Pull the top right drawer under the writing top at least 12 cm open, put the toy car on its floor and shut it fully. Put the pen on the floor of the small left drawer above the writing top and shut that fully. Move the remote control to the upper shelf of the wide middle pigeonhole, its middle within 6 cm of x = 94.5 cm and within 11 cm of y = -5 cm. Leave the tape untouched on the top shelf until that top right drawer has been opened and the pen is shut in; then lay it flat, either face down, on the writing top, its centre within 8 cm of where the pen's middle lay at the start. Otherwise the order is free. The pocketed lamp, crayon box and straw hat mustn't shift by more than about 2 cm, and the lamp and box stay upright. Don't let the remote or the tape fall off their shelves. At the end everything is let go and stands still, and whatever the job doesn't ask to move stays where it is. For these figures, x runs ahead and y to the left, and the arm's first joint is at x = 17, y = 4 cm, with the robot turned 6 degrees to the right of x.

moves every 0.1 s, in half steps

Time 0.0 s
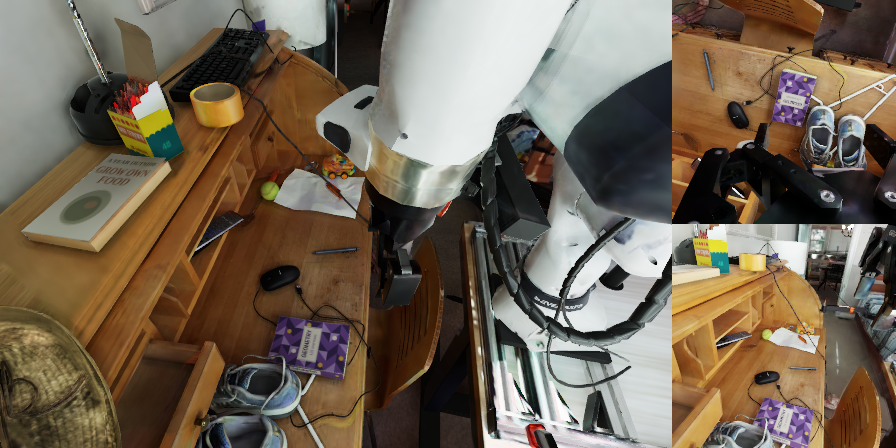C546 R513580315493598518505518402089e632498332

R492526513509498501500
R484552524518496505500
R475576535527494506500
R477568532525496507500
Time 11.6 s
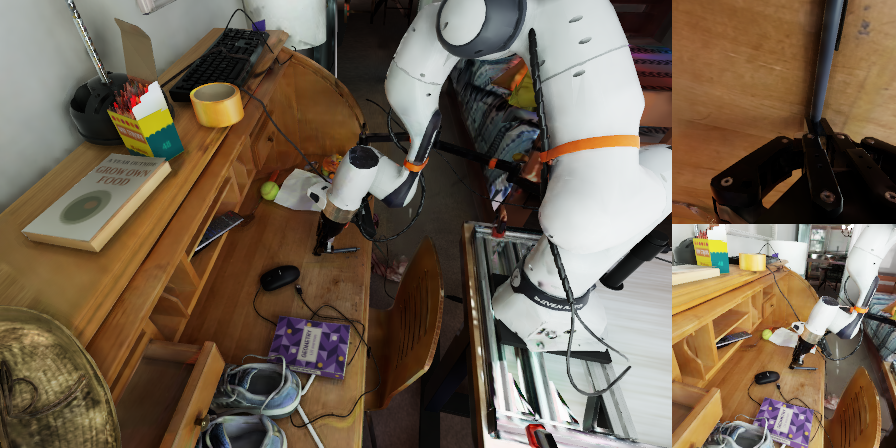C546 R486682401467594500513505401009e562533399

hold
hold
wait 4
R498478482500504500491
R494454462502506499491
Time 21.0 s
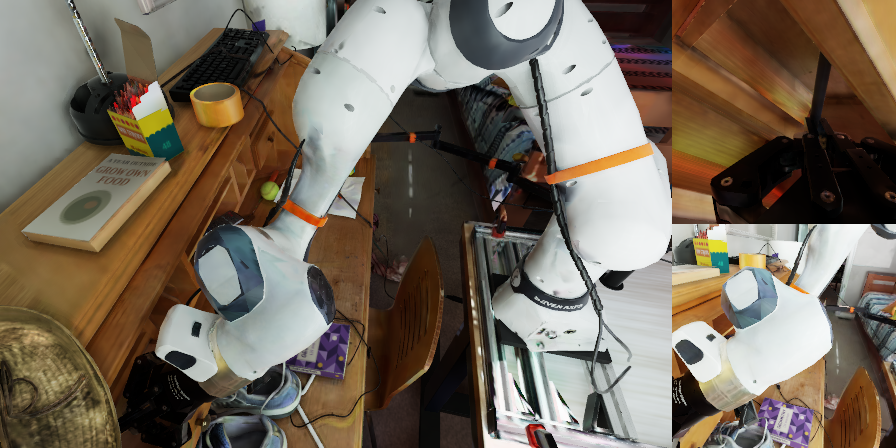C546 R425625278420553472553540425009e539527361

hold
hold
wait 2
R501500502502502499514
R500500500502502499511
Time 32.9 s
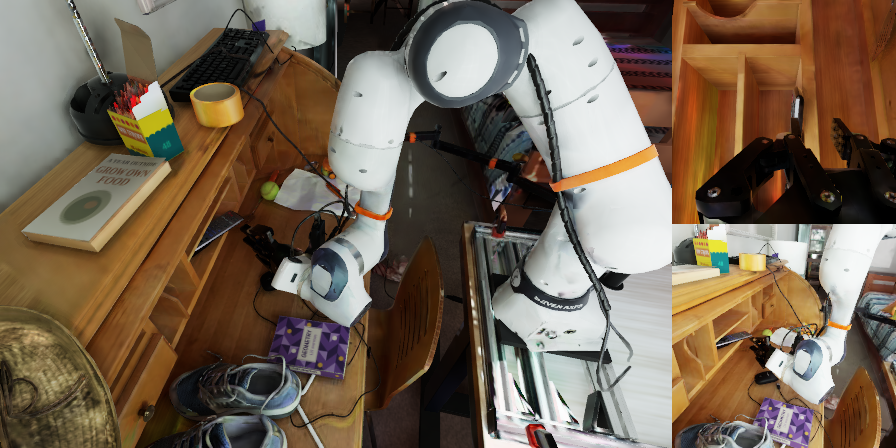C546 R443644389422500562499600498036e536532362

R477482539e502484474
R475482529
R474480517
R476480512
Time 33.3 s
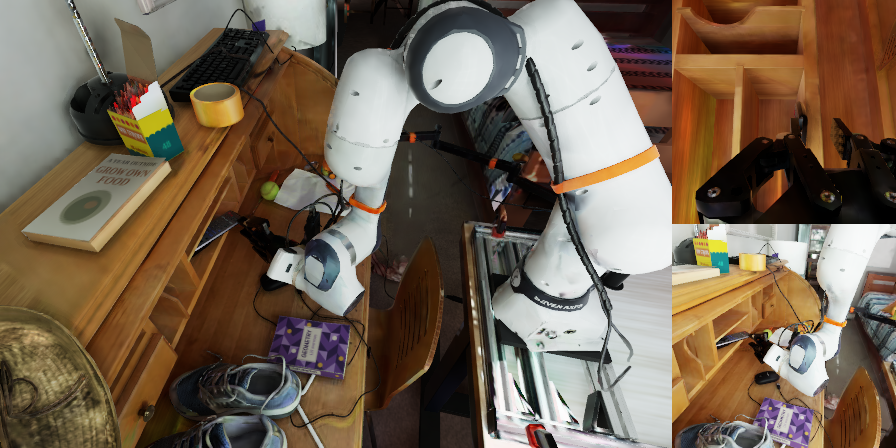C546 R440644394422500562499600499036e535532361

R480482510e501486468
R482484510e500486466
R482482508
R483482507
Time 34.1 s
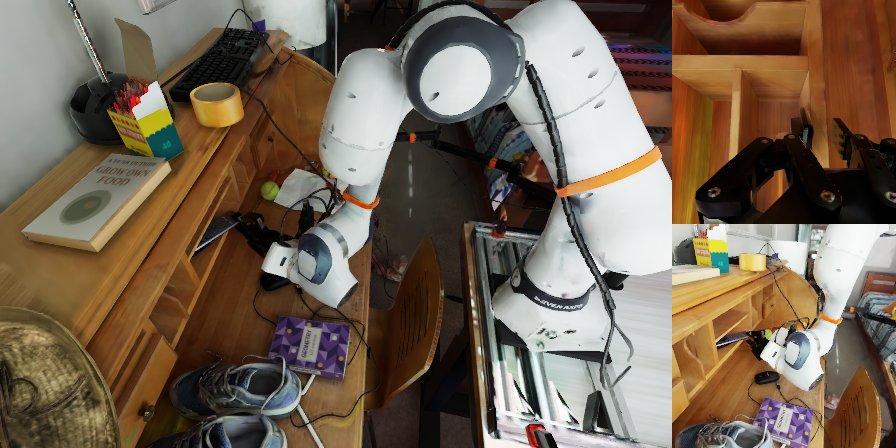C546 R436644397421500561499600499036e534532359

R499484496
R499484498
R500486500
R503488501
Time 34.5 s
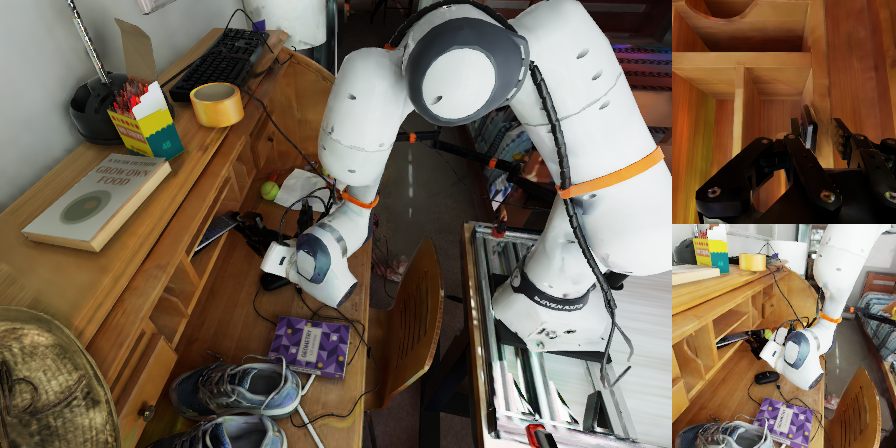C546 R435642397421500561498600499036e534532357

R504492501
R504496501
R506500500
R506502500
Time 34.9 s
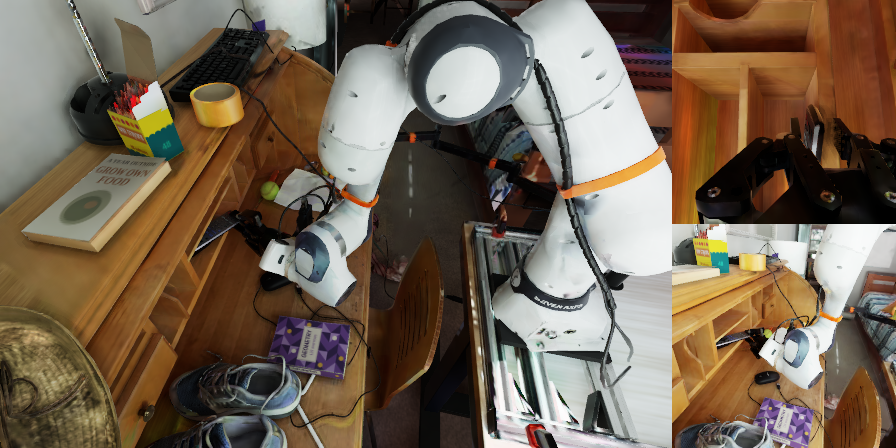C546 R435641397421500561498600498036e535531356

R506502500
hold
hold
hold
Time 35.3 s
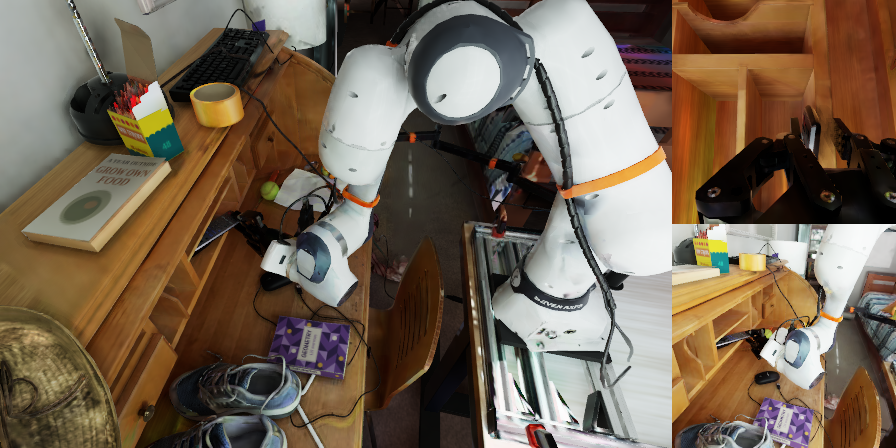C546 R436642397421500561499600498036e535531356

hold
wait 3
R500500500500500500464
R500500500500500500464
R500500500500500500467
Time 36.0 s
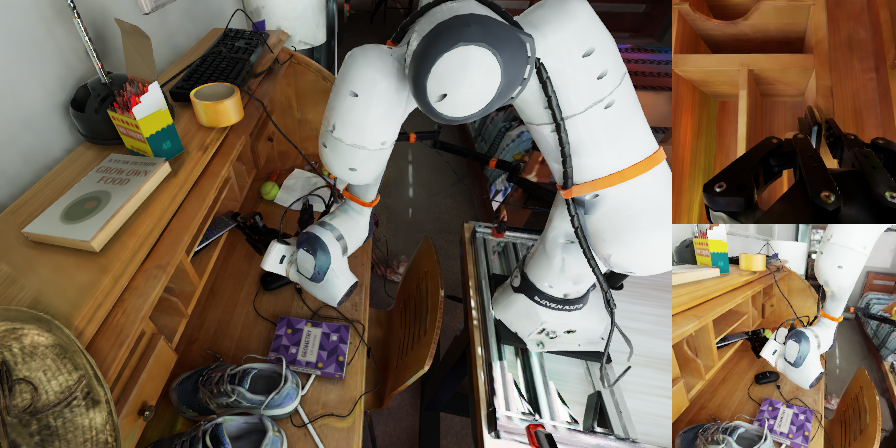C546 R436642397421500561499600498018e535531356

R500500500500500500477
R500500500500500500487
R500500500500500500489
R500500500500500500489
R500500500500500500490
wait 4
R523486499
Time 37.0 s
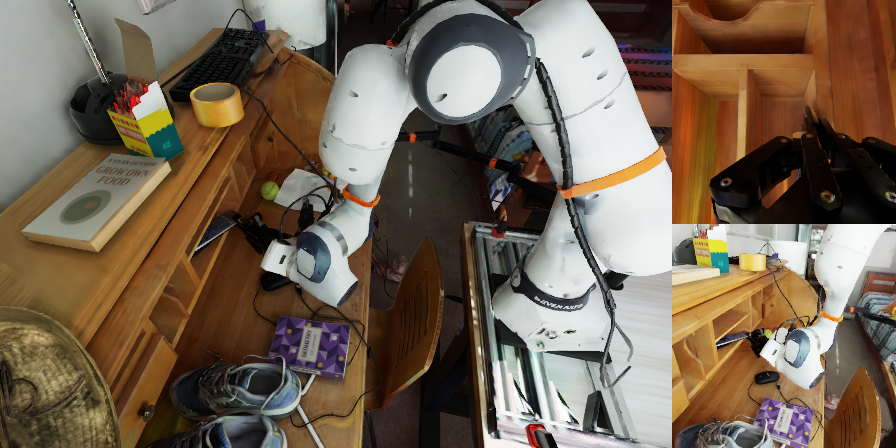C546 R436642397421500561499600498010e535530356

R547474498
R571466492
R589456489503496501490
R596452485e543436470
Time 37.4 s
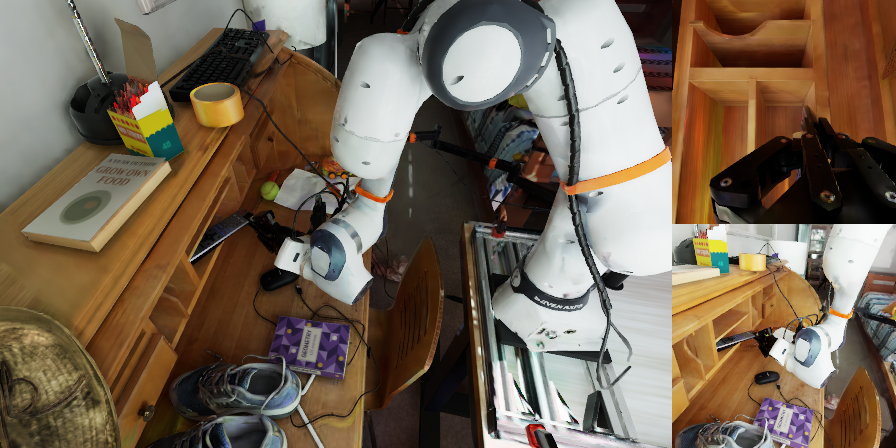C546 R445640396421502561501600498010e538525355

R599456482504494501490e542442466
R598462478504492501490
R589466476505490503490
R580468475505490503490
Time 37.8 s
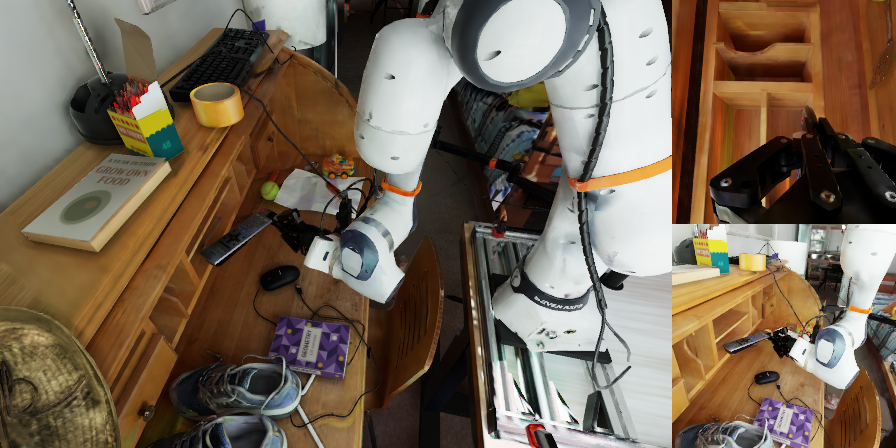C546 R460638394420503560503600499010e543519352

R573466477504490505490
R559456480502490508490e532464467
R547446481501490510490e535462466
R529432485498492513490
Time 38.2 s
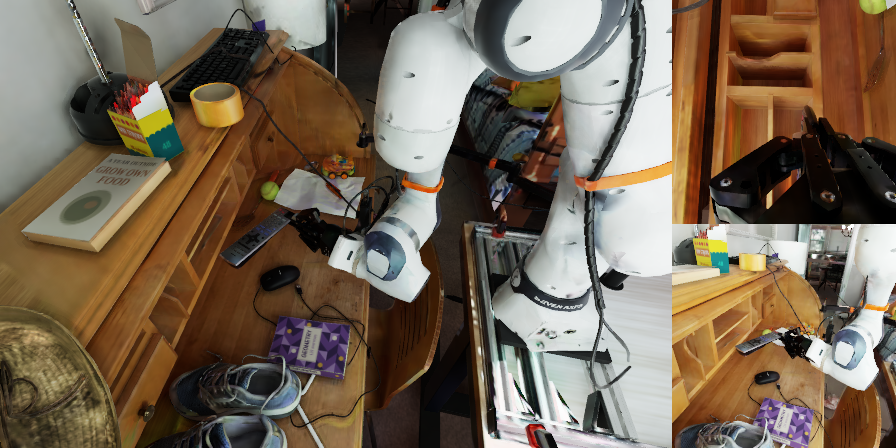C546 R470635392419502558502600499010e547515350

R513422488497494516490
R492410494495496518490
R477406499493500519490
R451418503494504514490
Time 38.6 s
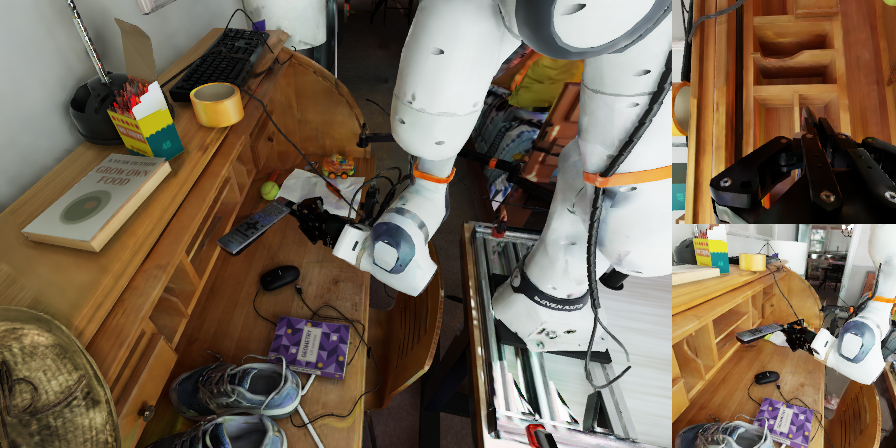C546 R470624392418498558495600497010e553509348

R428434506495510510490
R409458505497514503490
R392478504501516496490
R384496503501516491490
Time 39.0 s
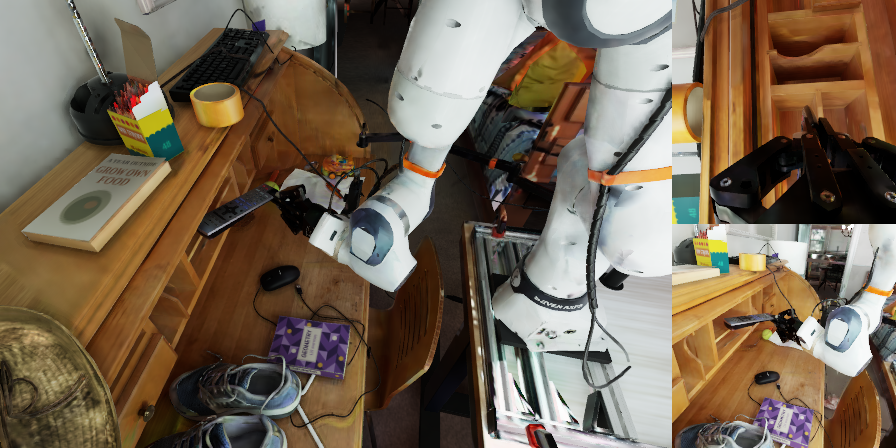C546 R460617393422497563492600495010e556507347

R410504501502512493490
R413518504504512492490
R420526506503512491490
R418530507503512491490
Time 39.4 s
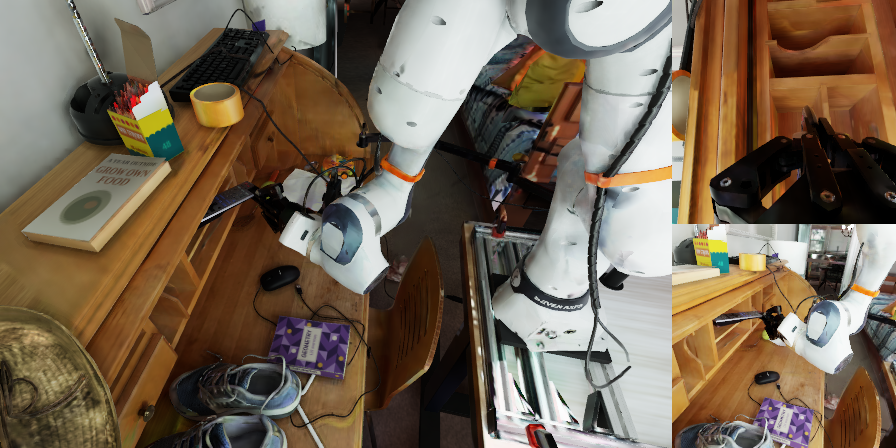C546 R451616394426498567494600496010e553509346

R422526506504510492490
R432522503504508492490
R440522504504506492490
R448522502503504495490
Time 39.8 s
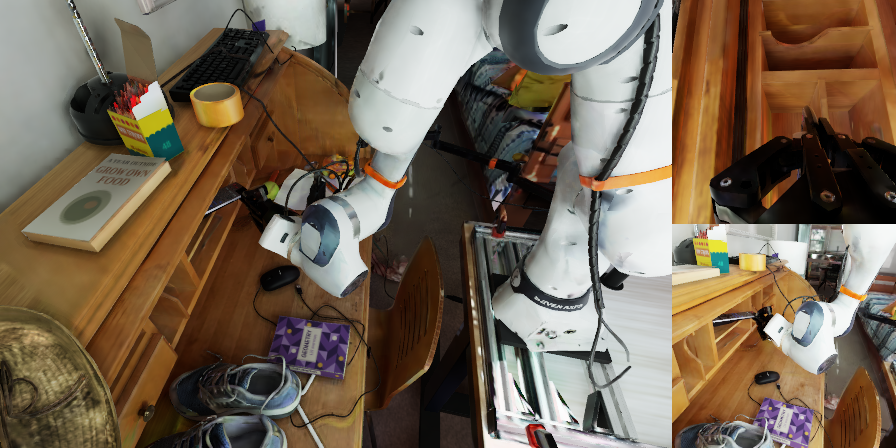C546 R444618395428499569496600497010e549513347

R454520502503504495490
R457520503
R459520502
R459518502
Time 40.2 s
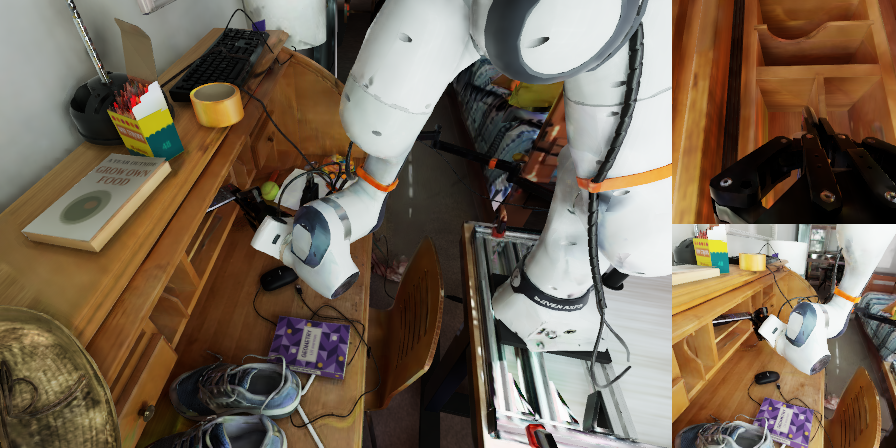C546 R441619395428499570497600498010e546515347

R461518504
R467514502
R473514502e482518489
R478512503
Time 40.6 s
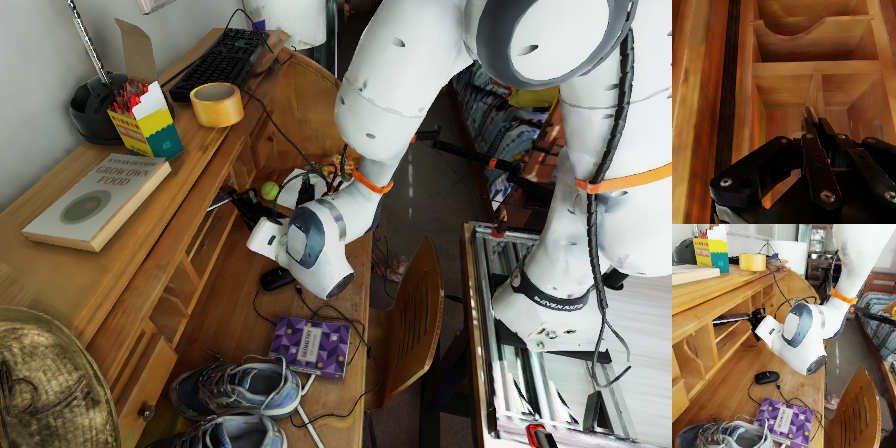C546 R439620395429500570497600497010e545516347

R480510502
R479508500
R479508500
R481508500
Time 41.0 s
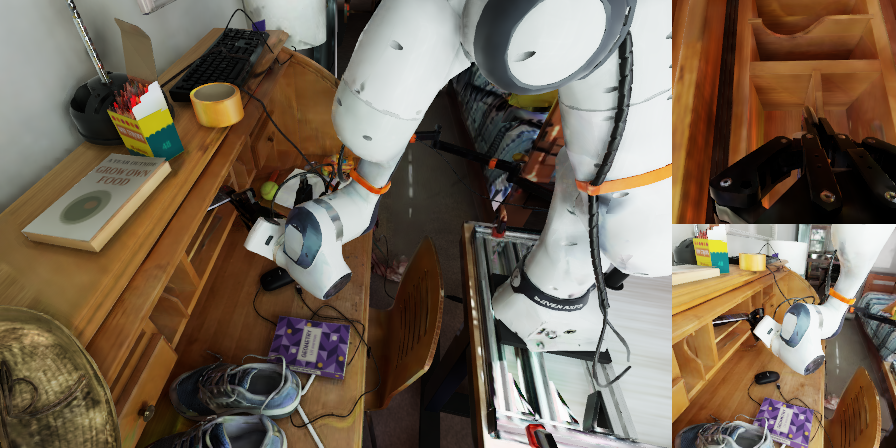C546 R437621396429500570498600498010e544517346

R485506500
R492504500
hold
hold
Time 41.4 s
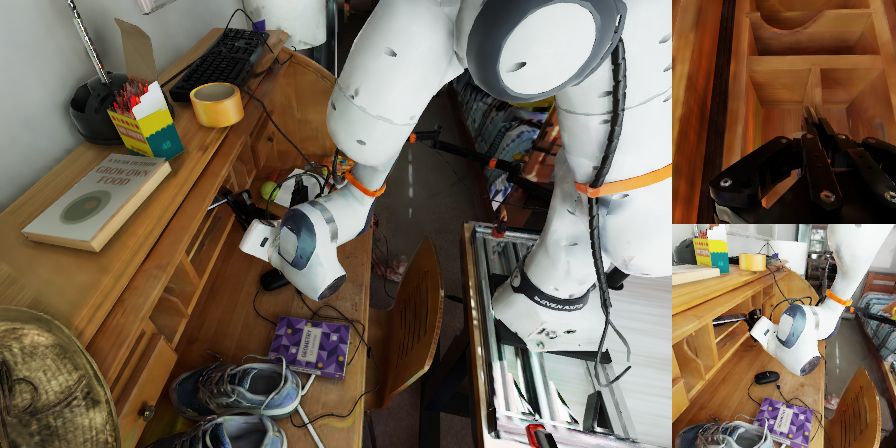C546 R436621396429500570498600498010e543518346

hold
R504500499
R504500499
R504500499
R504500499
R504500499
R504500501
R504500499
R504500499
R504500499
R504500499
R504500501
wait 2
R516498491496504501530
R529498480495508504530
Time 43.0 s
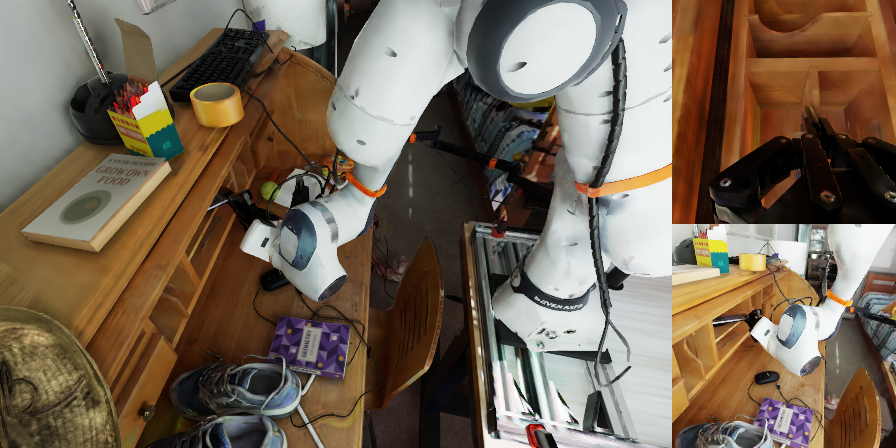C546 R437622396430501571498600498016e543518345

R552496473489516512529
R567492466485522519519
R581486479482530529509
R592484492479534534500
